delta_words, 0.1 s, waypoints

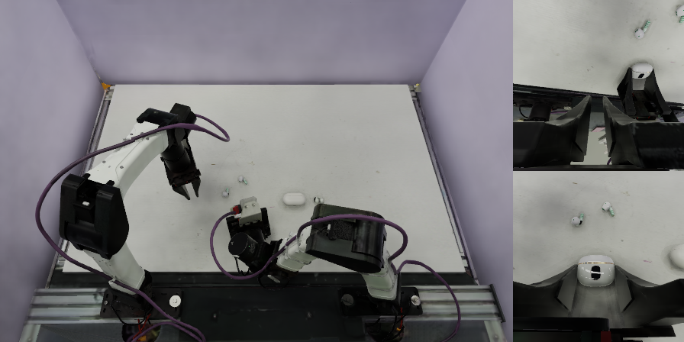R -39 929 400, -24 32 92, 96 -3 26, 54. L -179 818 427, 7 100 -2, 94 -6 32, 17. Camera 949, -1 86 52, 100 1 0

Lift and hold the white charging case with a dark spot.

R left 8 up 48 tipaway 1 cw 1 tipleft 1 close 41 L right 5 tipaway 0 close 1
